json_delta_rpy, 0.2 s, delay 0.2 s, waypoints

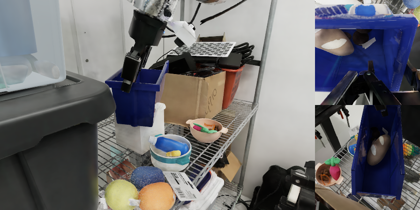R 716 63 261, 37 13 -92, -57 81 -12, 50. Camera 350 344 380, 65 -67 -36, -73 -69 -1

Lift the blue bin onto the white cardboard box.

{"arm": {"position": {"x": 2.0, "y": 0.4, "z": -5.2}, "rotation": {"roll": 0.2, "pitch": 0.8, "yaw": 0.4}, "grip": 0.57}}
